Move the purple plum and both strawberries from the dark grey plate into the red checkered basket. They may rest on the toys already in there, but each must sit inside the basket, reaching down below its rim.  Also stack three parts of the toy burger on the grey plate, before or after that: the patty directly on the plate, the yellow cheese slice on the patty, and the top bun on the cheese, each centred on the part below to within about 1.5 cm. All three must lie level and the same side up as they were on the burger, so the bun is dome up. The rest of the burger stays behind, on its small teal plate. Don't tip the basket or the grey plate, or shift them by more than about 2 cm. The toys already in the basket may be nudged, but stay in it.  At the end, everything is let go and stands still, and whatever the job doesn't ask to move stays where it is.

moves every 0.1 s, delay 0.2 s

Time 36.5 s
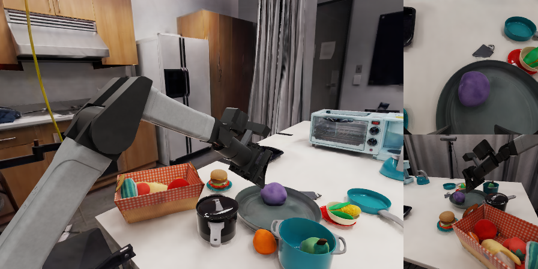C515 R540581397567562541552501415061

R517498503501499495500
R514496502501498495500
R512495501501498495500
R510493500501499495500
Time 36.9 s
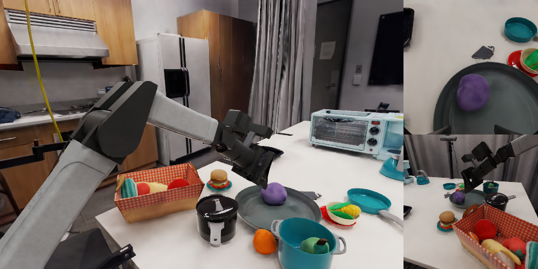C515 R542582398567561542552501415061

R510493500501499496500
R509493500501499496500
R509494500501499496500
R508495500501499496500
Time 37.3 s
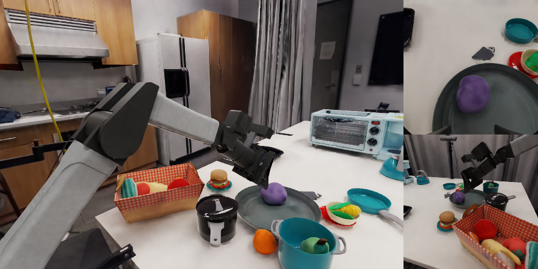C515 R542582398567561542553500415061

R506497500
R502499501
R500501500
R498502500
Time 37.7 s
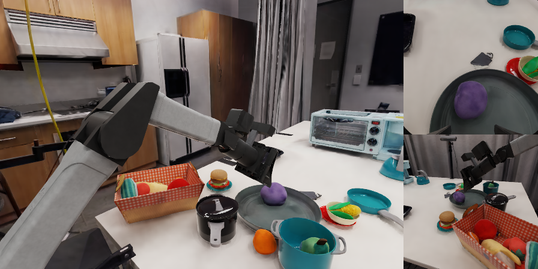C515 R545580398569558543553499415061

R498503499
R498503499
R498503499
R498503499
R498503499
R498503499
R498503499
R509510506500500501514
R520516514500500501514
